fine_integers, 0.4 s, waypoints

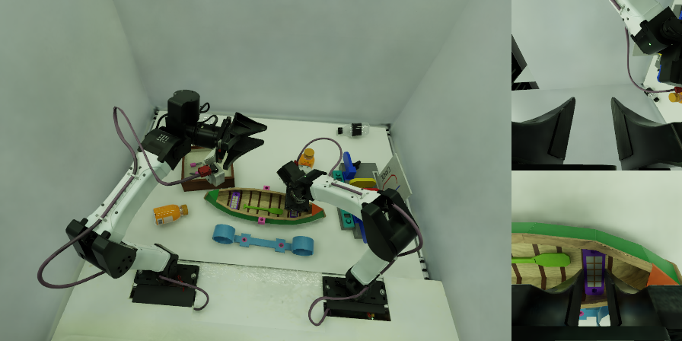R 257 -109 54, 35 -4 -93, -7 -100 1, 28. L 243 33 449, -14 -99 -7, 1 7 -100, 49. Camera -195 21 944, 56 2 -83, 7 -100 2
25722,-10911,5369,30642,-1092,5638,2755,24300,3324,44905,-1565,-22279,20666,4941

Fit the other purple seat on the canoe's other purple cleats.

25794,-10697,5384,30757,-1041,5659,0,24297,3325,44888,-1550,-22291,20663,5004
